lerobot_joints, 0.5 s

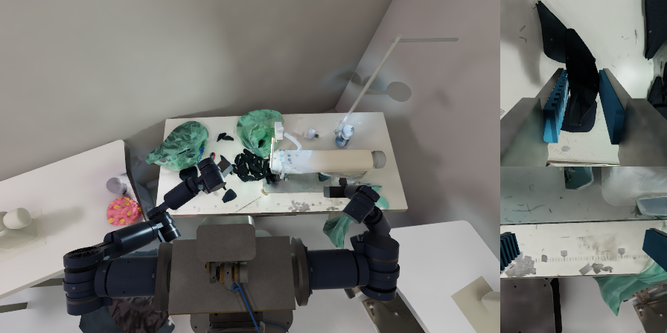R joints 121 -67 61 133 34 -128 -130, 314 -429 135, 32 1 -95, -2 -100 -2, 92. L joints -115 -114 147 -83 -7 110 -107, 393 77 56, 9 -8 -99, 69 -71 12, 22. Camera 1 -37 1238, 37 -2 -93, -4 -100 1
{"right_j1.pos": 120.7, "right_j2.pos": -67.3, "right_j3.pos": 61.4, "right_j4.pos": 133.1, "right_j5.pos": 33.9, "right_j6.pos": -127.8, "right_j7.pos": -130.0, "right_grip.pos": 100, "left_j1.pos": -115.2, "left_j2.pos": -114.1, "left_j3.pos": 146.9, "left_j4.pos": -83.2, "left_j5.pos": -6.7, "left_j6.pos": 109.7, "left_j7.pos": -106.9, "left_grip.pos": 24}

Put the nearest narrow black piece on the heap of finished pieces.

{"right_j1.pos": 120.7, "right_j2.pos": -67.3, "right_j3.pos": 61.4, "right_j4.pos": 133.1, "right_j5.pos": 33.9, "right_j6.pos": -127.8, "right_j7.pos": -130.0, "right_grip.pos": 100, "left_j1.pos": -126.6, "left_j2.pos": -119.4, "left_j3.pos": 144.3, "left_j4.pos": -56.8, "left_j5.pos": -8.3, "left_j6.pos": 82.8, "left_j7.pos": -117.7, "left_grip.pos": 16}
